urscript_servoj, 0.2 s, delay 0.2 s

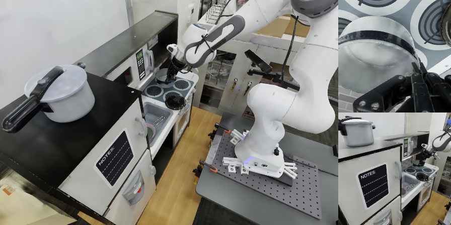R joints 83 -29 -106 -138 -18 161 -49, 545 -150 77, 38 21 -90, -55 84 -4, 5. Camera 181 531 691, 30 -59 -75, -89 -46 0
servoj([1.4407, -0.5029, -1.8524, -2.4172, -0.3093, 2.8098, -0.8472])
rq_move(241)

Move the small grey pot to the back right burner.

servoj([1.5291, -0.6223, -1.9794, -2.2733, -0.3140, 2.7428, -0.9129])
rq_move(254)
